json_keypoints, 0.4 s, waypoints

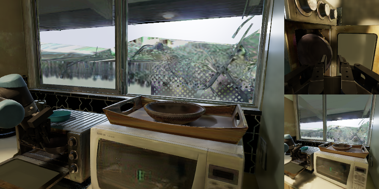R 471 124 217, 38 5 -93, -92 -11 -38, 24. Camera 25 -595 546, 86 48 -16, 49 -87 1
{"arm": {"points": [425.7, 118.1, 328.2, 491.0, 126.9, 225.5, 450.4, 122.1, 208.7]}}

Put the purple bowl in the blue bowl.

{"arm": {"points": [438.5, 121.7, 303.7, 503.6, 130.4, 200.8, 463.2, 125.5, 184.2]}}
